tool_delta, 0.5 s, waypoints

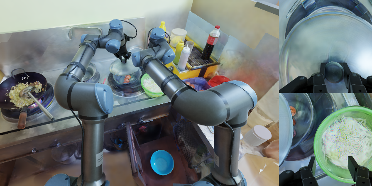R 76 638 807, -8 97 24, 99 11 -12, 55. L -119 634 905, 6 97 24, 98 0 -22, 30. Camera 859, 0 74 67, 100 0 0

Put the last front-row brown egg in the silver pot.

R500500500500500500499 L492491617500500500471
